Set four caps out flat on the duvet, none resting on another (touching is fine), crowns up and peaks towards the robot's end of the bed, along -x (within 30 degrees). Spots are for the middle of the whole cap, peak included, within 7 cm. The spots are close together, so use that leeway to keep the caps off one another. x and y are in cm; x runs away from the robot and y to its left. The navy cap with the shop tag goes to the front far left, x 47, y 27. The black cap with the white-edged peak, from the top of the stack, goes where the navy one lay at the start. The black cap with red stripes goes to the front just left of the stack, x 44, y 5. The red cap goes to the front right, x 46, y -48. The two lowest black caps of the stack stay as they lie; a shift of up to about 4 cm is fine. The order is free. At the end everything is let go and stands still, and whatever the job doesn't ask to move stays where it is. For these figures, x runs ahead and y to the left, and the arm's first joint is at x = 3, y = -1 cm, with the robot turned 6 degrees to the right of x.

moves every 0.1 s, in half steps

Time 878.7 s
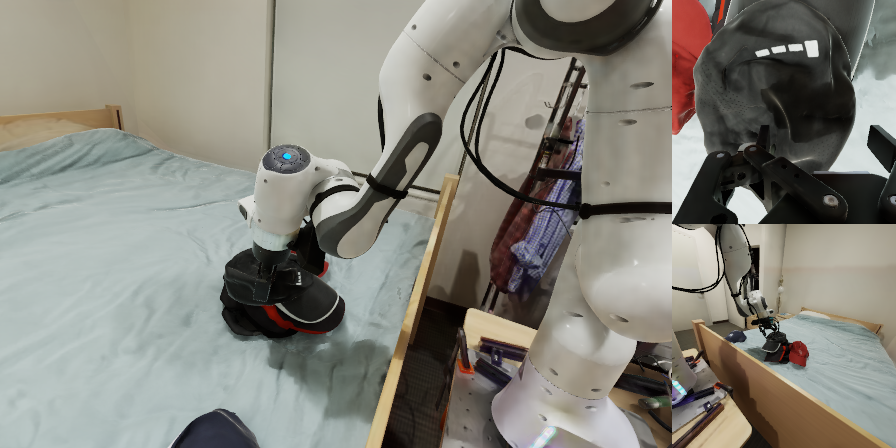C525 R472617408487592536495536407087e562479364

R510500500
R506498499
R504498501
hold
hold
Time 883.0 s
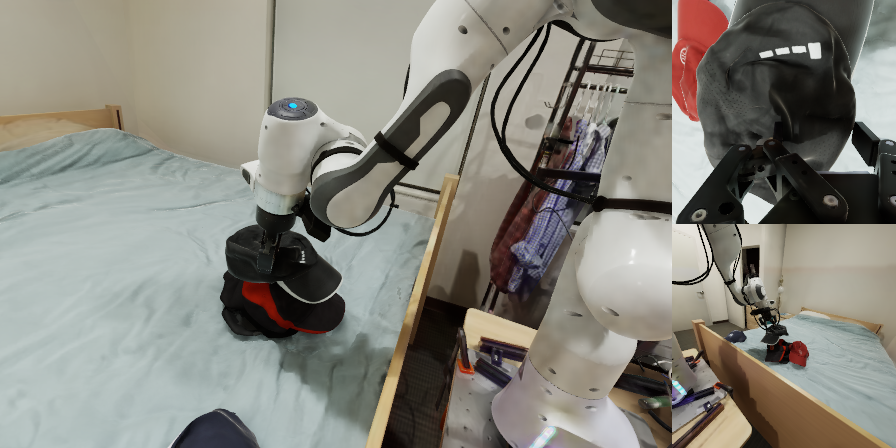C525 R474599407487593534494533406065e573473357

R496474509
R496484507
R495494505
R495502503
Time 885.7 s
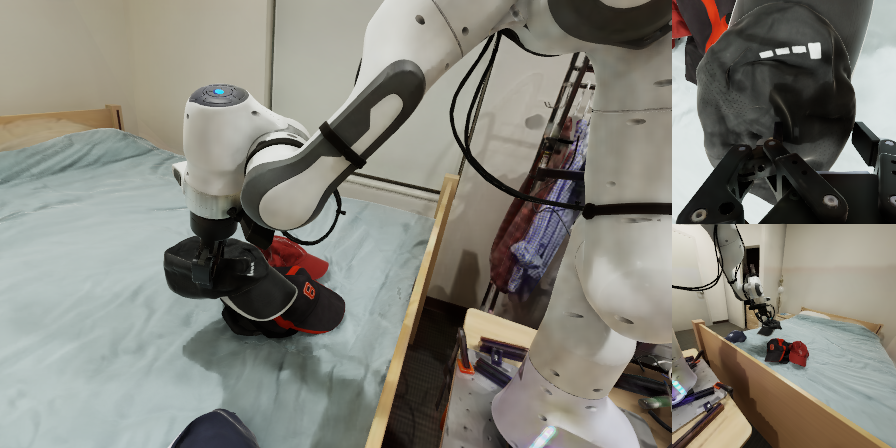C525 R450598387485595528498528404065e562478358

R429526435488502500490
R431538437488502500490
R433546438488502500490
R440548445488502500490
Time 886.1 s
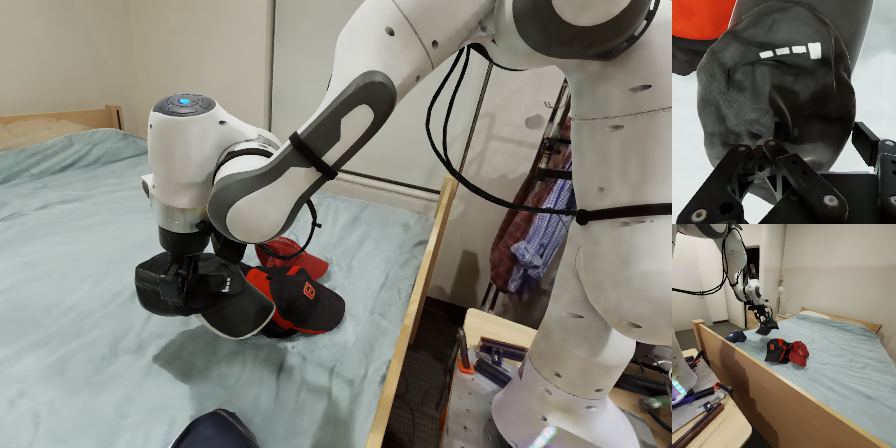C525 R439603378484596523499523403065e553484359

R442556445488502500490
R443564448488502500490
R447562451488502500490
R443566448488502500490
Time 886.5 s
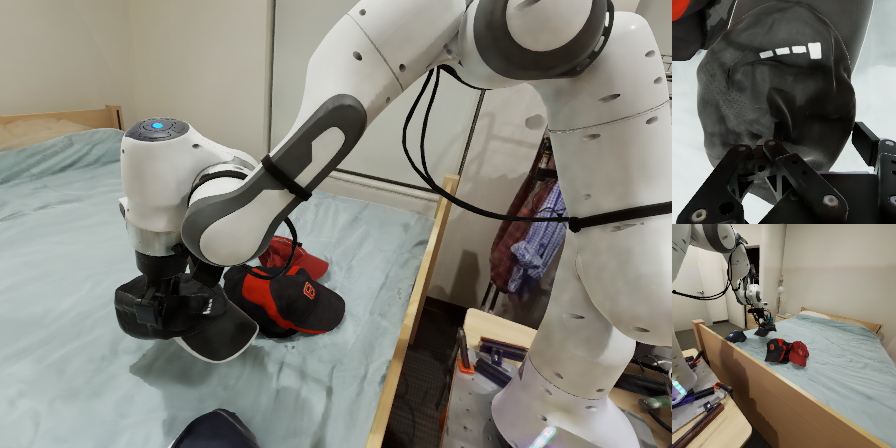C525 R432612371484597519500519402065e545490360

R439570447487502502490
R441566447487500502490
R448564453489500502490
R455558462491502502490
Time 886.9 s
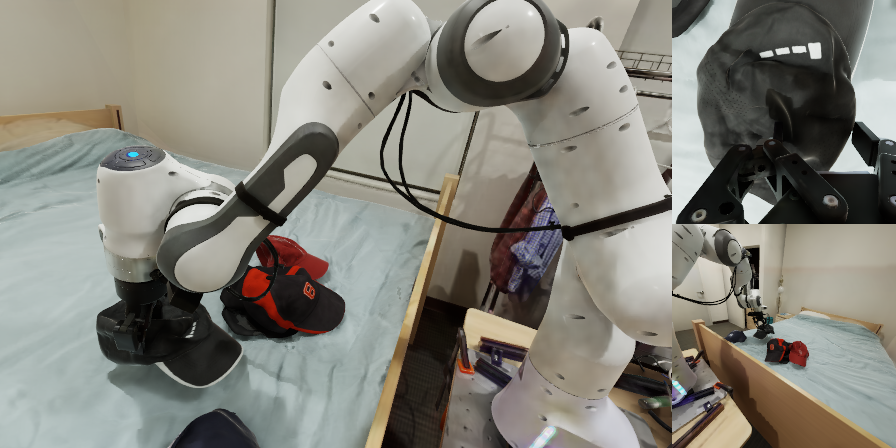C525 R426621366485598515501515401065e538498361

R462550468491502504490
R467540473493502505490
R473534480495502505490
R481528484495502503490
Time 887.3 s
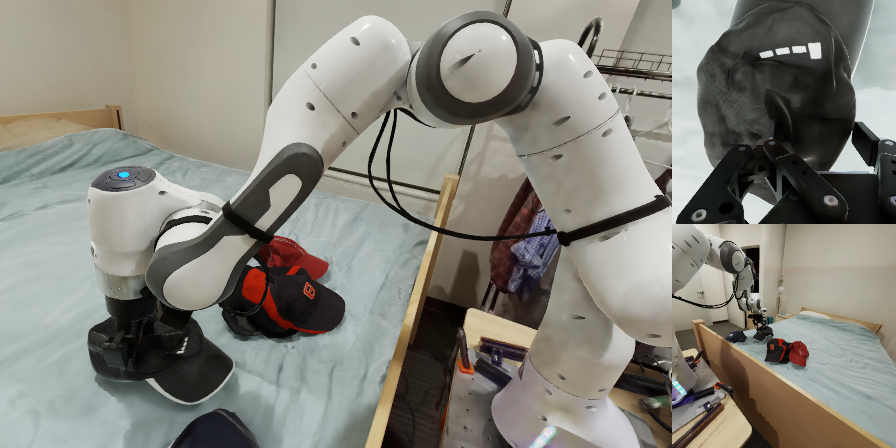C525 R423627363485598513500513401065e534503361

R484524489
R488520489
R487520491
R489520492
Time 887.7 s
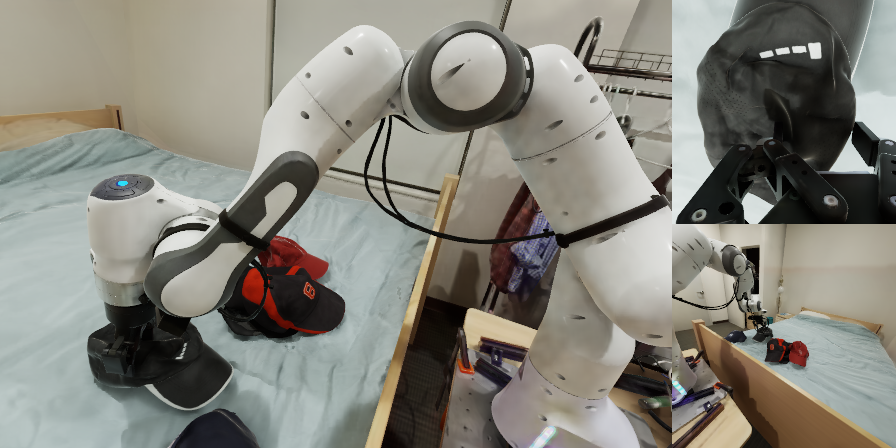C525 R423630363486598512500512401065e533505362

R489518492
R489512492
R489506492
R489502492
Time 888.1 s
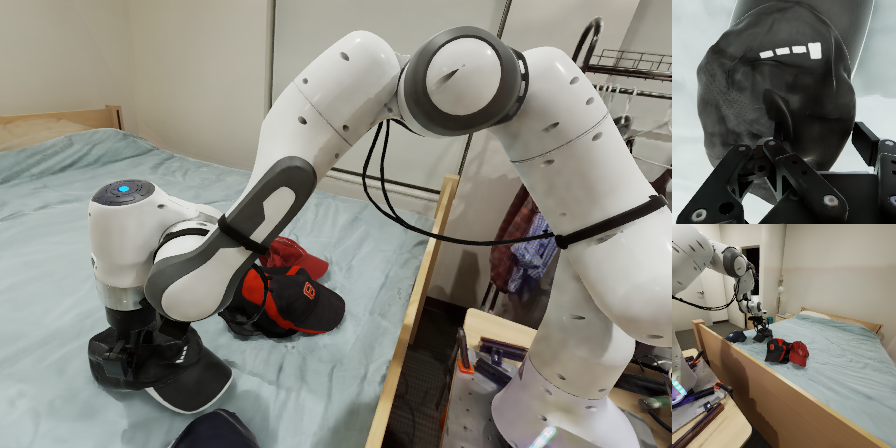C525 R423632363486598512500512401065e532506362

R489502492
R493502493
R497502493
hold
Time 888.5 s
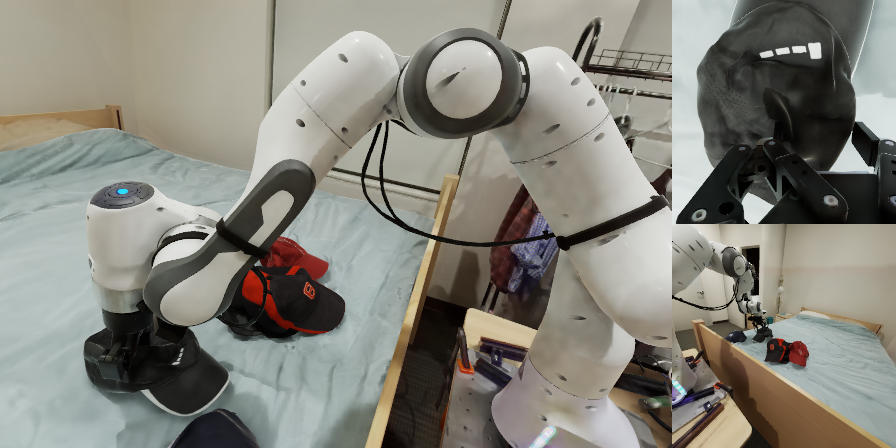C525 R422632362484598512500512401065e531506360

hold
hold
hold
R500500500500500500523
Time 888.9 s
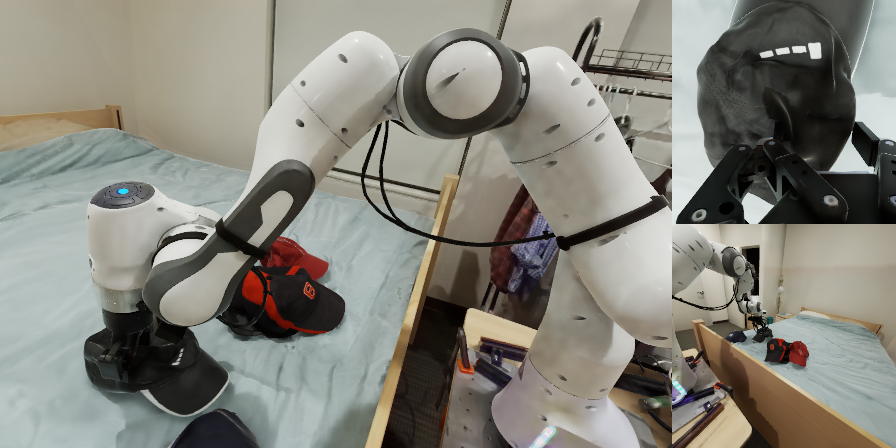C525 R422632362484598512499512401065e531506360

R500500500500500500523
R500500500500500500523
R500500500500500500517
R500500500500500500507
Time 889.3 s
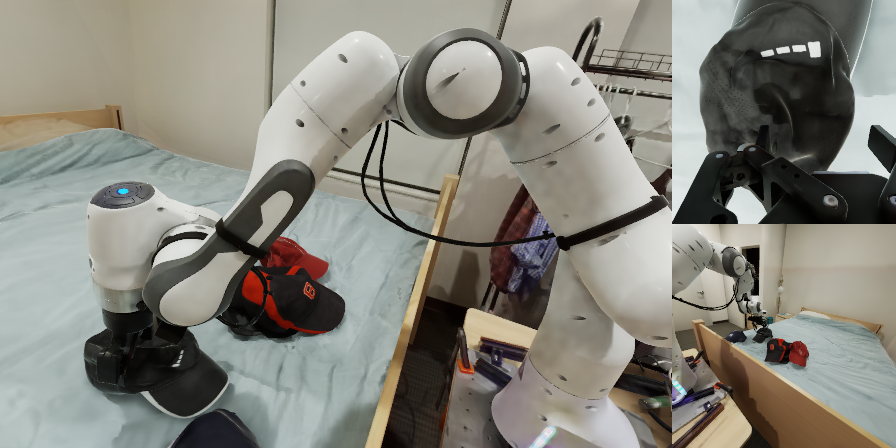C525 R422632362484598512499512401088e532506360

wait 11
R509464498
R515428495
R530406522500506498500
R549394553501510496500
